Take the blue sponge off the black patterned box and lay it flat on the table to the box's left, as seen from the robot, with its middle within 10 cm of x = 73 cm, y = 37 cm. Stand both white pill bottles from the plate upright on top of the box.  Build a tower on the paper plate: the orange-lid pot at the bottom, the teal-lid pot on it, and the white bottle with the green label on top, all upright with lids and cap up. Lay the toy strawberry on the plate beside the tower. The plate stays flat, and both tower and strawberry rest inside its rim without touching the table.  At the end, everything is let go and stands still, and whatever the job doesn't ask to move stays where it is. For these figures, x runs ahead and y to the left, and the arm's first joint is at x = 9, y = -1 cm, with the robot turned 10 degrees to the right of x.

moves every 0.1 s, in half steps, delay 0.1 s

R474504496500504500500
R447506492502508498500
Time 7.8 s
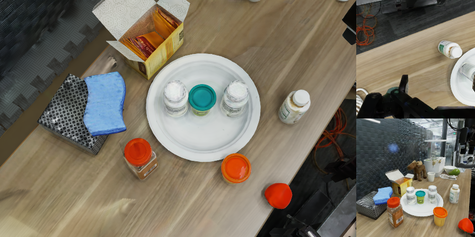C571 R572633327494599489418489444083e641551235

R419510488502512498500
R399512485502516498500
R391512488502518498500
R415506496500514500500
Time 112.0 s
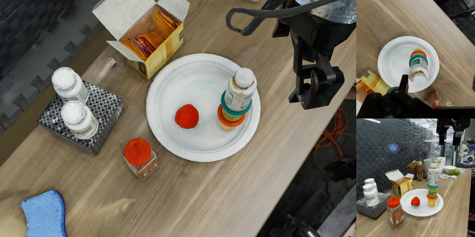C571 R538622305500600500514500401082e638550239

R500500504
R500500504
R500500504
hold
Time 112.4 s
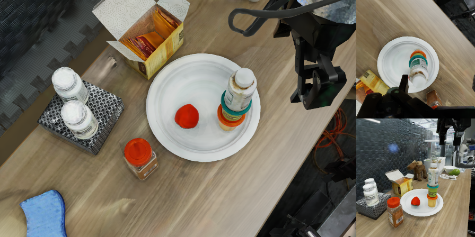C571 R538622305500600500515500401082e639550239

hold
hold
hold
hold
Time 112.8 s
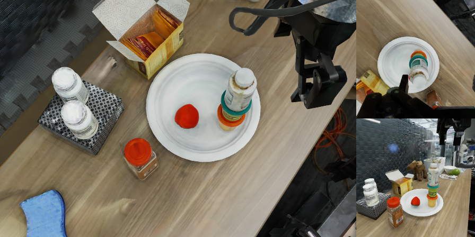C571 R538622305500600500515500401082e639550239

hold
hold
hold
hold
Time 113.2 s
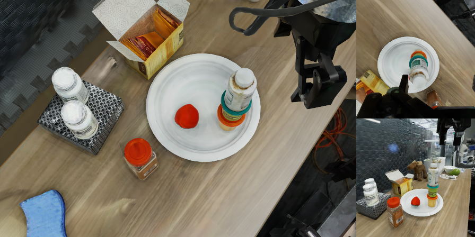C571 R538622305500600500515500401082e639550239

hold
hold
hold
hold
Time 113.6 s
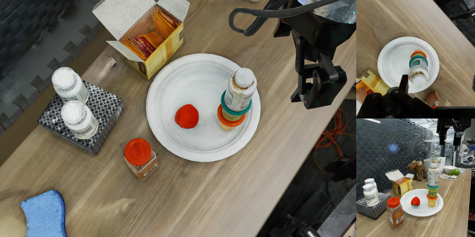C571 R538622305500600500515500401082e639550239

done
